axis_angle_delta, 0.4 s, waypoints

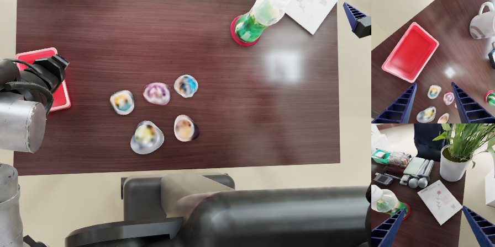R 442 -305 261, 79 24 -57, 30 -96 1, 103. L 281 354 162, 41 -6 -91, 72 -59 37, 65. Camera 143 212 865, 6 -18 -98, -2 -98 18

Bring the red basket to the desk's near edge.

left position: -1.3 0.8 -1.8; rotation: -0.44 0.53 0.73 13.1; gripper: 5.8
